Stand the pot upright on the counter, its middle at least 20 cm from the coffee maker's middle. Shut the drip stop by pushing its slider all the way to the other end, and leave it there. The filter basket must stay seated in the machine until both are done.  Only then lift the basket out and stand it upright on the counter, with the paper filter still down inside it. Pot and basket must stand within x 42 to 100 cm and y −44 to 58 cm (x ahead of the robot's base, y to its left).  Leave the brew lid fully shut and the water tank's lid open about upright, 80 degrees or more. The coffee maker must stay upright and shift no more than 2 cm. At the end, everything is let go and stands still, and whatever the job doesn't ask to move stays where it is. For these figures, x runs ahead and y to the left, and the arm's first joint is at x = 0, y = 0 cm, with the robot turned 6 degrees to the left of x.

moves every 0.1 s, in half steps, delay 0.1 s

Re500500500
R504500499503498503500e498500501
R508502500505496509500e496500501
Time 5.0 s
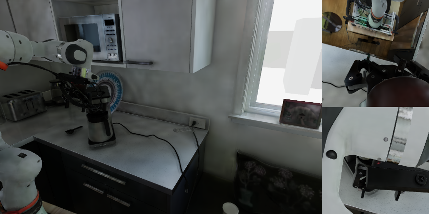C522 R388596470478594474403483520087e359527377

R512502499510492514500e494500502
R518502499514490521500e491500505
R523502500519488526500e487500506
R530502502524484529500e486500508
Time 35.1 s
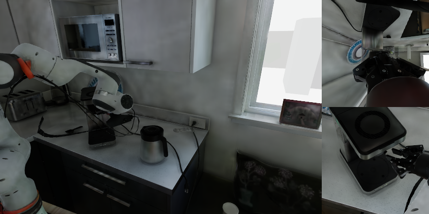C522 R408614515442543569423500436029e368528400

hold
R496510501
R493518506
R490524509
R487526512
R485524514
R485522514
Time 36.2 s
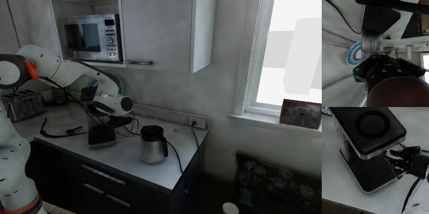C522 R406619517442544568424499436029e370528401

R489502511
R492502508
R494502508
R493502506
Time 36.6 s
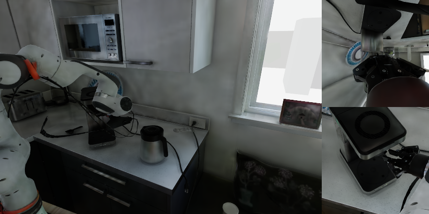C522 R406619518442544568424499435029e370528401

R493502506
R493502506
R494504502
R496504499
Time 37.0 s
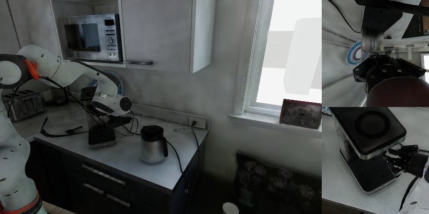C522 R405619519442544569423500436029e370528402

R497502497
R499502496
hold
hold
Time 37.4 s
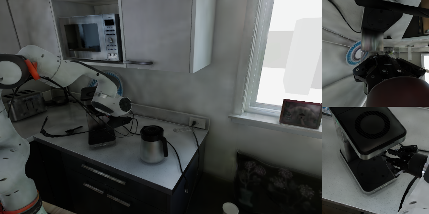C522 R405619519442544569423500436029e370528402

R501498498500500500472
R501498498500500500472
R501498498500500500475
R501498498500500500486
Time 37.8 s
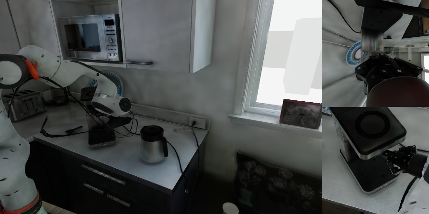C522 R405620519442544569423500436013e370528402

R501498498500500500488
R501498498500500500488
R501498498500500500488
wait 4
R501506496500502500490
R500514494500504500490
R495514489500516500490
R489514484500528500490
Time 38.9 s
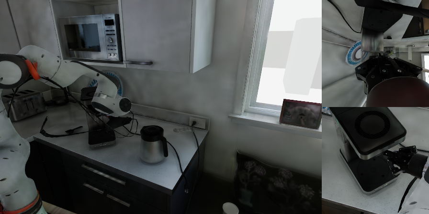C522 R405620519443542570422500437013e368528401

R484514479499538498490
R481514476497544497490
R479514475495546495490
R478514473493548496490
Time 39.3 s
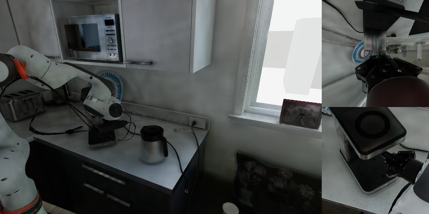C522 R403619518456540581412500452013e359527397

R476514471493548496490
R474514472491548498490
R472514472491548498490
R470516475492546500490
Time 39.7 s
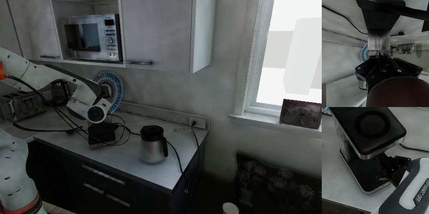C522 R400619516477540589403501474013e344529391

R469516477492546500490
R468516480492546500490
R474516482492532500490
R474516482492528502490
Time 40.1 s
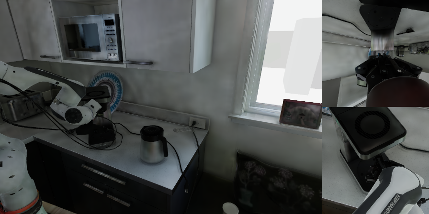C522 R397619515498541591400501498013e332532385

R478514487492526502490
R478516489495528504490
R479516491495528504490
R479516491494530502490
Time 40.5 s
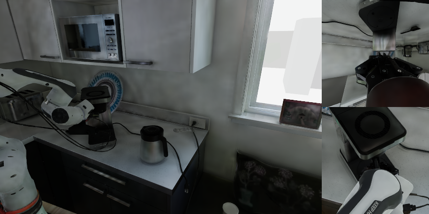C522 R394619515509540591400500509013e326534382

R479516491492530502490
R483518492492522500490
R490518492492512500490
R492520492492506500490
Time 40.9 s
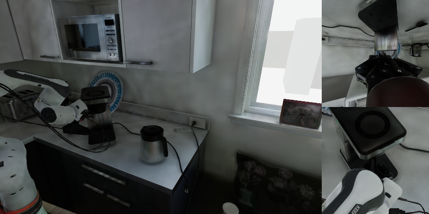C522 R393618515519540589402500521013e322537381

R494522493492502502490
R494522493494502502490
R494522493494502502490
R494522493494502502490
R494522493492502502490
R494522493492502502490
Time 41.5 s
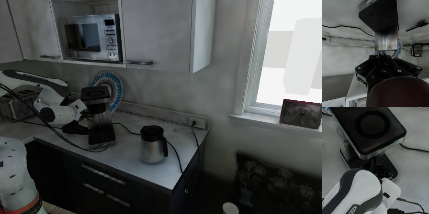C522 R393618515519540589402500521013e321537381

R494522493492502502490
R494516493492502502516
R496510495494502502516
R496512495494502502516
R490504503497500503506
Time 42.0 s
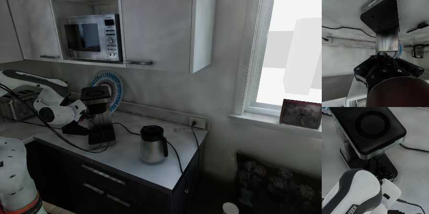C522 R394620513521542588403501523029e321537381

R489492499499494502500
R488486493499490502500
R487484489499486504500
R489472482501484504500
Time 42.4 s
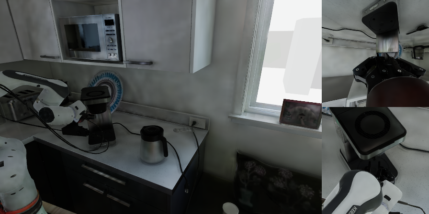C522 R394620511520544588402502521028e322537379

R488462478503480503500
R486466485503482503500
R483474492504486505500
R482482501504490505500
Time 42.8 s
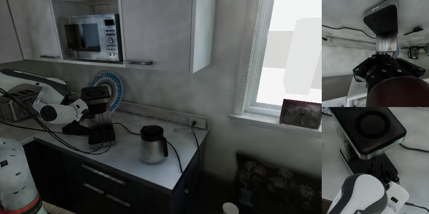C522 R395617508516544588401502516028e324537375

R481488505504492505500
R483488507503492503500
R484488509503494503500
R488490508503494503500
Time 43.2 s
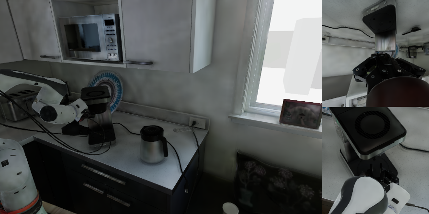C522 R394617508513544589401501514028e324537373

R491492505
R496496501
hold
hold
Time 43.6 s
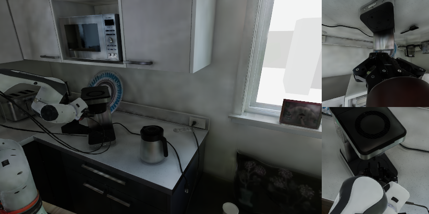C522 R393616508511543590401499513028e324537371

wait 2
R515474488499484498500
R530448473498466499500
R541436474500456500472
R541440483501454502472
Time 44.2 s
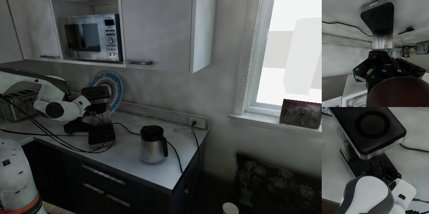C522 R396610506499544590400501499025e327536369

R536452496499454502476
R536456511498452501486
R546454525496452499500
R557454532496452499500
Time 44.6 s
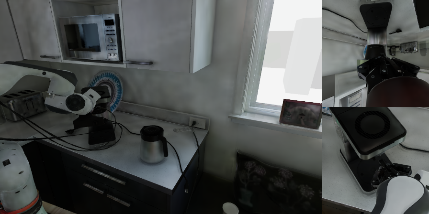C522 R398601503473545585405500470000e335533370

R553470533498466501500
R546486533500482500500
R533498528500492500500
R522500521501494498500
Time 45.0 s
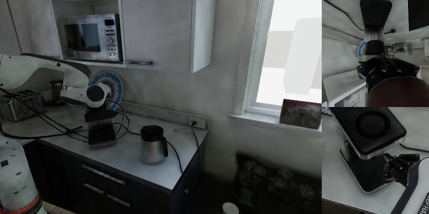C522 R402599505464546581408498461000e341530375

R517496516503496495500
R518492514505498495500
R518494512
R513498509
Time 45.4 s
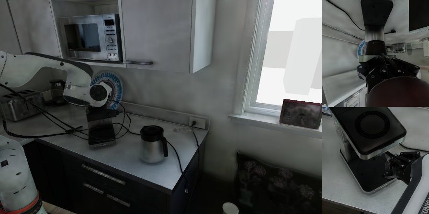C522 R403599506464546581409499459000e343529377

R508502506
R502502506
R499502504
R497498503
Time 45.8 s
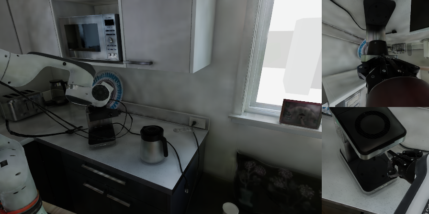C522 R404599507463546581409500459000e344529378

R496498501
R498496501
R498496501
hold
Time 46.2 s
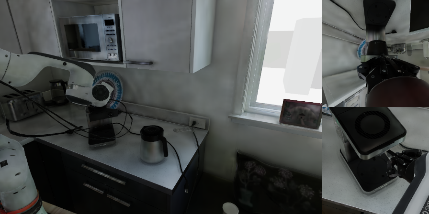C522 R404599507463546581409500459000e345529379

hold
hold
hold
hold
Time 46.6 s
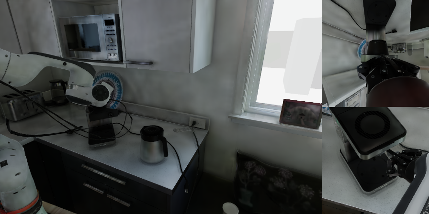C522 R404599508463545581409500459000e344529379

R494496508
R489492520
R491486519
R496480516
R501472512
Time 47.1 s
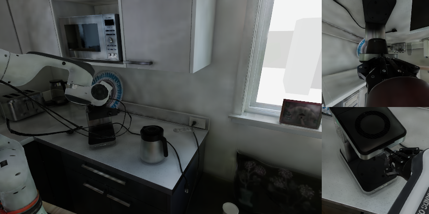C522 R402597509463545582409501458000e344529379

R501464512
R499450519
R494440522
R486420525494502502500
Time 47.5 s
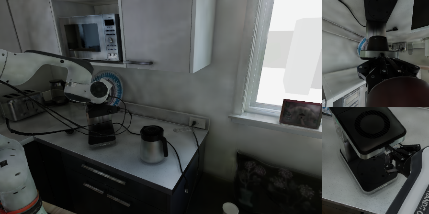C522 R403593510464544582409502459000e342529378

R478406527492504502500
R464398528490512501500
R454400527487518499500
R448408529485528498500
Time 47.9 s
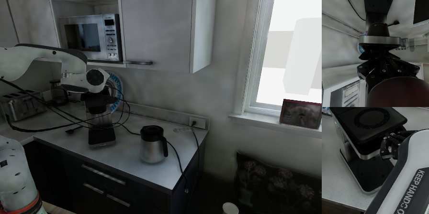C522 R398577516468545584407500464000e337531375

R444414532483534498500
R441422541482538497500
R443428549482540497500
R452440551485538498500
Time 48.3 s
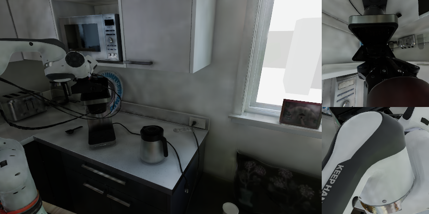C522 R388566521480550584402499478000e328535373

R463454547487534499500
R478464541489528499500
R492472531492522500500
R499476527494520500500
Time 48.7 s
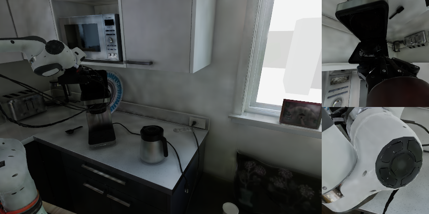C522 R381561528492554584400499491000e322538375

R501478525496518499500
R501480525496516499500
R499480521496514499500
R501480520498512499500
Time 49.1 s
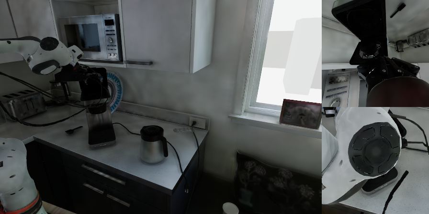C522 R379560531497556583400499497000e320538377

R501478518498512499500
R501478518498512499500
R502480516498512499500
R505480511498510499500
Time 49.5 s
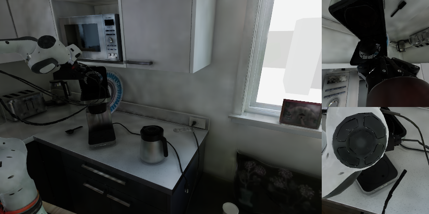C522 R378559533499557582400499500000e319539378

R508482506499508498500
R509484504499506498500
R509484504
R509484504
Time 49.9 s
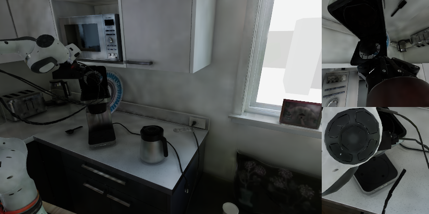C522 R378559533501557582400499501000e318539379

R507486504
R505490503
R503496503
hold
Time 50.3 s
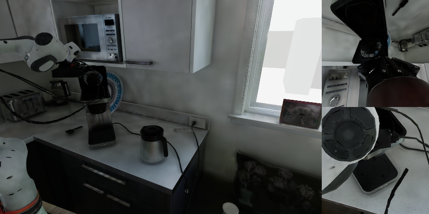C522 R378557534503557582400500504000e318539379

hold
hold
R498518507496504516500
R493534512493510529500
R488546516491514542500
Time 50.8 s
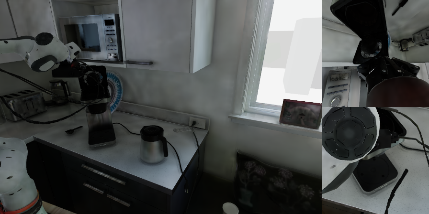C522 R379558534502558581400495506000e319539380

R484552517488514547500
R482552517489514551500
R480550518490514553500
R480552518490514553500
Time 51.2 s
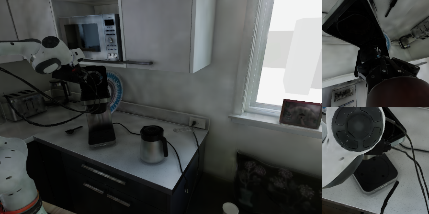C522 R378567536497563578405474517000e322537383

R482554517491512552500
R488558516491514550500
R491564513490514548500
R492546508493510535500
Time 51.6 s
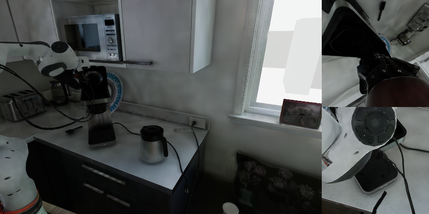C522 R378575539489565575415455527000e326535387

R493540504490508515500
R496536499485506498500
R499534498478506481525
R503534495471508469525
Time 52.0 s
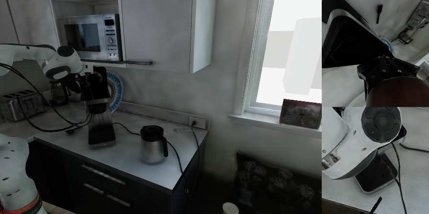C522 R379582540491572569417456535009e326534391

R507530494472508464522
R508524492474508466512
R508522490478508471500
R505516488482506480500
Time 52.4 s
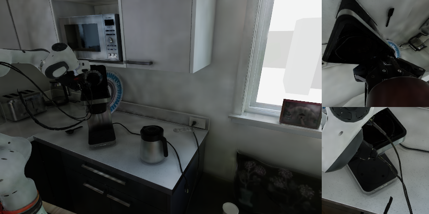C522 R380586540505579561413473541026e323536394

R505516486483504482500
R506516486483504482500
R508520485480506479500
R506518486480506481500
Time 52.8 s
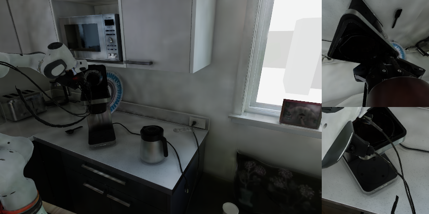C522 R382588540513582555412485544026e320539397

R503514487486504485500
R501508487490502492500
R499504488493502496500
R499504488495502497500
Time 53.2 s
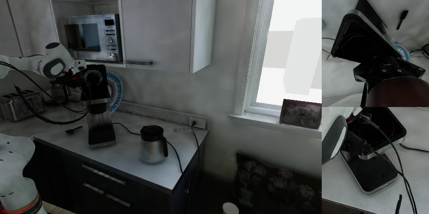C522 R382589540519584551412492546026e317540399

R499504488
R497502490
R498502492
R498500494
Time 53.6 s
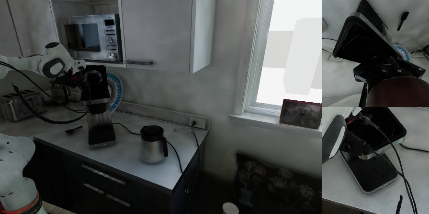C522 R382590539520584550412493547026e316541399

R499500498
hold
hold
hold
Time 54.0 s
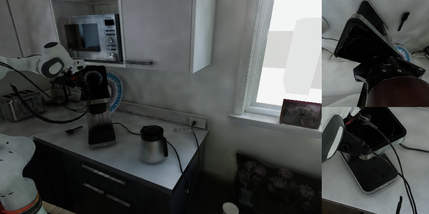C522 R382590538521585549412494547026e315542399

hold
R501512502
R502520501500500500500
R502524501
R501524504499498496500
R501522504
R504518505500498494500
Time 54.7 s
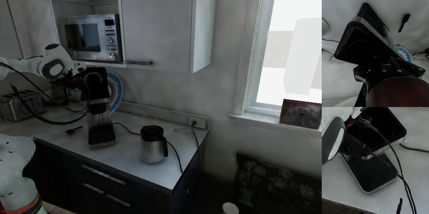C522 R382593538521586547412495547026e315542400

R505516505500498492500
R507516504499498490500
R507512504499498490500
R507508502499498490500
